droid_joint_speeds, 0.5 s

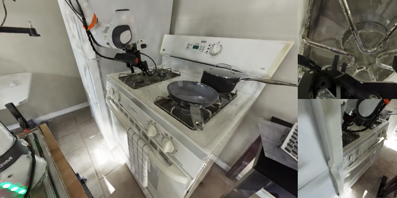R joints 4 14 4 -124 0 159 -3, 643 96 39, 34 7 -94, -19 98 0, 88. Camera 139 -407 284, 66 53 -53, 65 -76 4

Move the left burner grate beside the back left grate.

[0.00, 0.04, 0.00, -0.01, -0.01, 0.04, 0.00, 0.00]
